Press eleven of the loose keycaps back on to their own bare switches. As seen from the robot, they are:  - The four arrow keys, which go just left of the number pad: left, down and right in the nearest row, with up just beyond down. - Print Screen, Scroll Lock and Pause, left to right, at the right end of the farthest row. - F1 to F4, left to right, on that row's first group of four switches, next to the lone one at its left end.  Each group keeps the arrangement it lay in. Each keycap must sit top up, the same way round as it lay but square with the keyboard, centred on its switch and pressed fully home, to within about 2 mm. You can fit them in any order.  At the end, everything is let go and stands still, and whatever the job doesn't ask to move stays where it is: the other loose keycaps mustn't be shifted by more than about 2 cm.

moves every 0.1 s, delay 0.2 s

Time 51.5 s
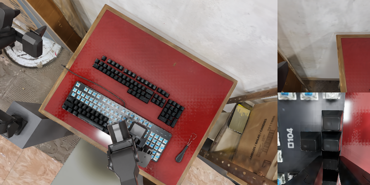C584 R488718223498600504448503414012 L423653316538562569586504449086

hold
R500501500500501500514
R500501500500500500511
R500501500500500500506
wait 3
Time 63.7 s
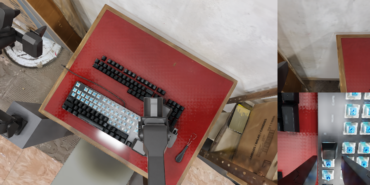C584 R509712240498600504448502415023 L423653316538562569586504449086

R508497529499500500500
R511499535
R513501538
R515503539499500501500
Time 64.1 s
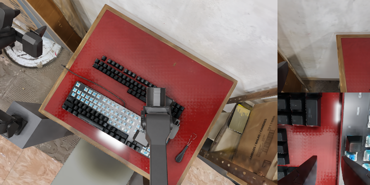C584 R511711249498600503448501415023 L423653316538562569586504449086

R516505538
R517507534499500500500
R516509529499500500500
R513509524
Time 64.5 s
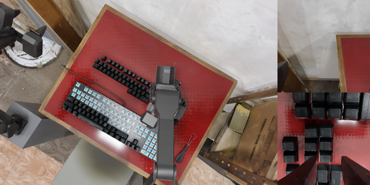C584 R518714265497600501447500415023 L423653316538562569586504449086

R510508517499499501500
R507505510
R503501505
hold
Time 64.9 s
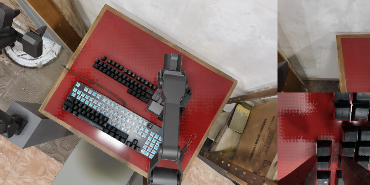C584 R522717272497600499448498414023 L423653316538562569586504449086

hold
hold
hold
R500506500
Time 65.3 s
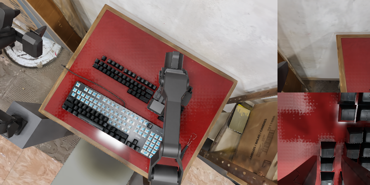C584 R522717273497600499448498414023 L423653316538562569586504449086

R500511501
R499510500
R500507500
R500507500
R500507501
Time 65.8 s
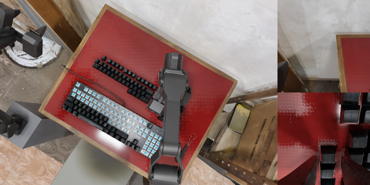C584 R522720273497600499449498414023 L423653316538562569586504449086

R500505500
R500504500
R500502500
R500501500500499500485
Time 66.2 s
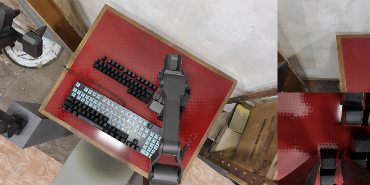C584 R522723273497600499449498414023 L423653316538562569586504449086

R499501500500499500485
R500500500500500500495
hold
hold
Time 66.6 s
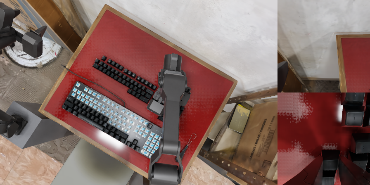C584 R522723273497600499449498414012 L423653316538562569586504449086

hold
R500496500500500500505
R500491500
R500486501
R500485501
R500491500
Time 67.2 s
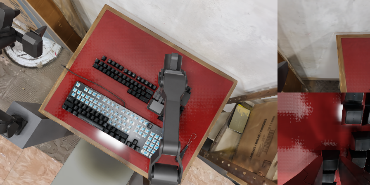C584 R522720273497600499449498414012 L423653316538562569586504449086

R500490500
R500488500
R500490502
R500496501
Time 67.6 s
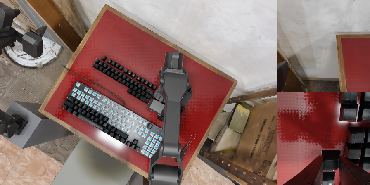C584 R522716273497600500449498414012 L423653316538562569586504449086

hold
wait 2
R498499499
R494498494
R489496488501500499500
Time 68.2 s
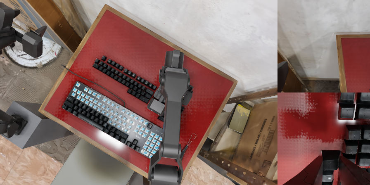C584 R522715273497600499449498414012 L423653316538562569586504449086

R485495482
R481494477
R480494471501500499500
R479496467
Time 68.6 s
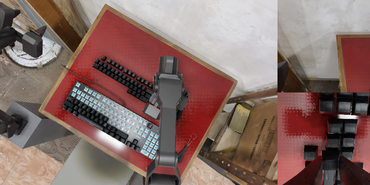C584 R516713266497600500449499414012 L423653316538562569586504449086

R480499464502500500500
R482501464
R484502465502500500500
R488503469
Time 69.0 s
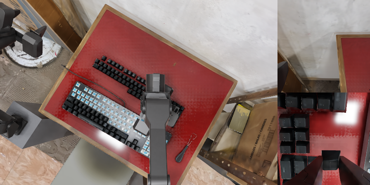C584 R509711254498600502449501414012 L423653316538562569586504449086

R491504476
R495503485
R498501494
hold
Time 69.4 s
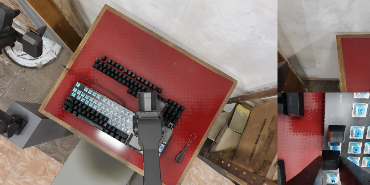C584 R505712243498600504449502414012 L423653316538562569586504449086

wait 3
R501502500
R501503500501501499500
R500504500
R499504500
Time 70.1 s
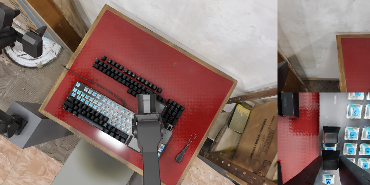C584 R505713242498600504449503414012 L423653316538562568586504449086

R499505500
R500505500
R500506499
R500505500
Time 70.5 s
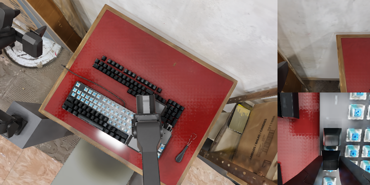C584 R505714242499600505449504414012 L423653316538562568586504449086

R500506501
R500505500
R501506500
R500504500
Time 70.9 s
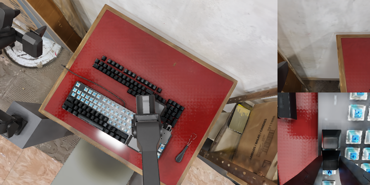C584 R505716242499600504449503414012 L423653316538562568586504449086

hold
hold
hold
hold
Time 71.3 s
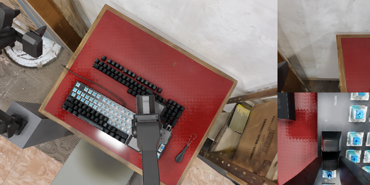C584 R505717242499600505449503414012 L423653316538562568586504449086

R500501500500501500514
R500501500499501500511
R500501501500500500506
hold
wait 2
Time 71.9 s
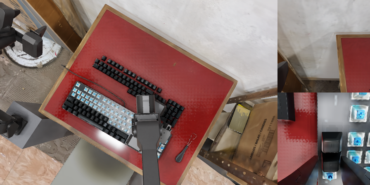C584 R505717243499600505448503415023 L423653316538562568586504449086

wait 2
R500495500
R499490500
R500485499
R500485499
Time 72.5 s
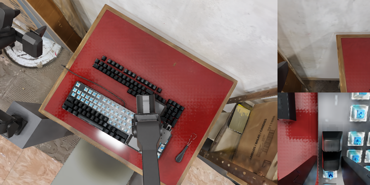C584 R505716242499600505448503415023 L423653316538562568586504449086

R500490500
R500497500
hold
hold
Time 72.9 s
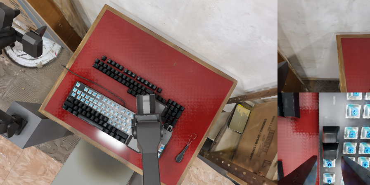C584 R505712242499600505448503415023 L423653316538562568586504449086

hold
R500500503
R502498511
R505498520499500500500
R508497529
R510498535499499501500
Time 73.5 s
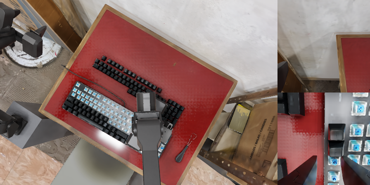C584 R506711246499600504448503415023 L423653316538562568586504449086

R513500538
R515503538498499501500
R516506537
R516508533498499500500
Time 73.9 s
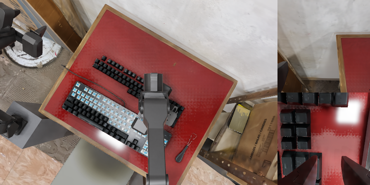C584 R510712261498600503448502414023 L423653316538562568586504449086

R515510528
R514509523
R511507516499500501500
R507505509
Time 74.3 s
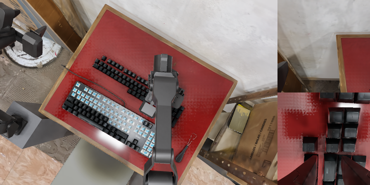C584 R516716273498600500449499414023 L423653316538562568586504449086

R503502504
hold
hold
hold
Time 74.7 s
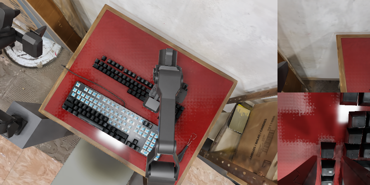C584 R518717275497600500449498414023 L423653316538562568586504449086

hold
R500506500500498500500
R500511500500497500500
R500510500
R500507500
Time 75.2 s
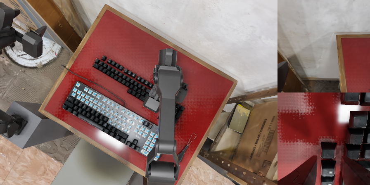C584 R518719275497600500451498413023 L423653316538562568586504449086

R500507500
R500507499
R500505500
R500504500
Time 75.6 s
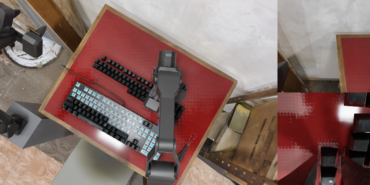C584 R518722275497600499451498413023 L423653316538562568586504449086

R500503500
R500501500500500500485
R500500500500500500485
R500500500500500500495
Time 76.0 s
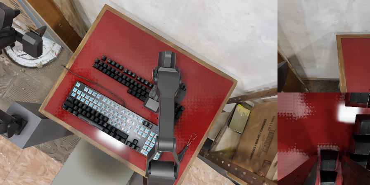C584 R518723275497600499451498413014 L423653316538562568586504449086

hold
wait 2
R500495500500500500504
R500491500
R500486500
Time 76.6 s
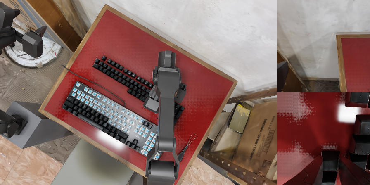C584 R518723275497600499451498413012 L423653316538562568586504449086

R500485500
R500490500
R500491500
R500488500
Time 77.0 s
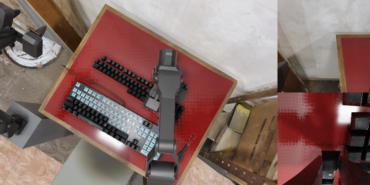C584 R518718275497600499451498413012 L423653316538562568586504449086

R500491501
R500497500
hold
hold
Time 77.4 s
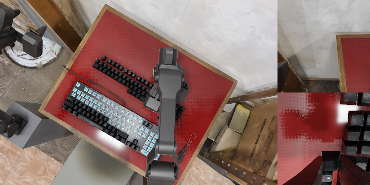C584 R518715275497600499451498413012 L423653316538562568586504449086

hold
R499500499
R494498495
R488495489501500500500
R483495482501501500500
R480495476501502500500
